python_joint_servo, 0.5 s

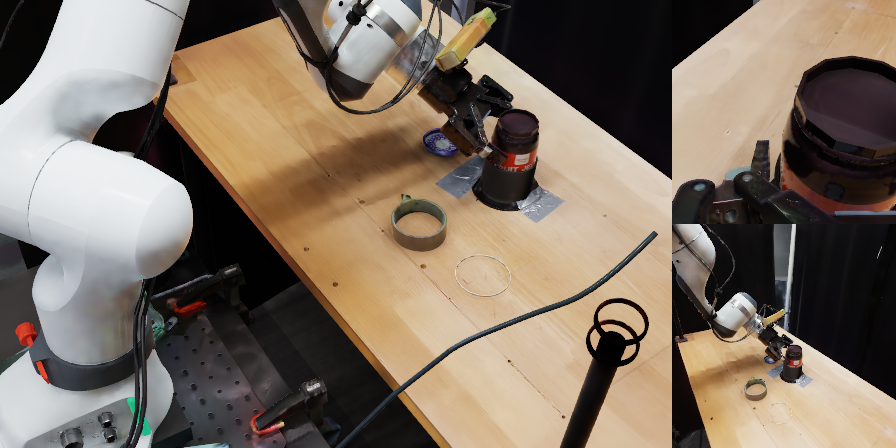R joints 37 46 -13 -99 -69 121 -44, 670 107 86, 45 -76 -46, -85 -52 2, 84. Camera -93 -676 973, 35 61 -71, 87 -49 1
arm.servo_j([0.642, 0.797, -0.228, -1.723, -1.200, 2.105, -0.769])
arm.gripper.move(0.084)

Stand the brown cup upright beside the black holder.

arm.servo_j([0.635, 0.780, -0.223, -1.737, -1.198, 2.111, -0.759])
arm.gripper.move(0.032)
